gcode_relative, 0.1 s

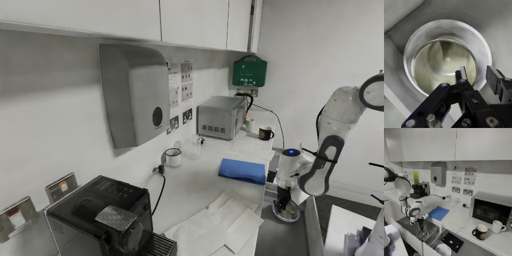R 359 -73 -126, -1 -9 -100, 27 96 -9, 32. Camera 223 785 601, 61 -71 -36, -76 -65 -1

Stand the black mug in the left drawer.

G91 G1 X1.8 Y-0.4 Z18.8 A-0.1 B-0.2 C-0.2 S32.4
